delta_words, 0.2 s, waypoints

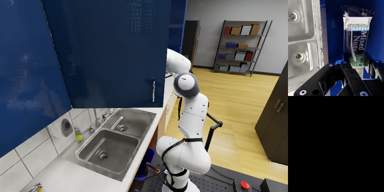R -294 299 917, -50 85 18, -79 -53 30, 29. Camera 969, 0 48 88, 100 0 0

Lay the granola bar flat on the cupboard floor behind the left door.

R left 5 up 1 away 3 tipaway 1 tipleft 1 close 29
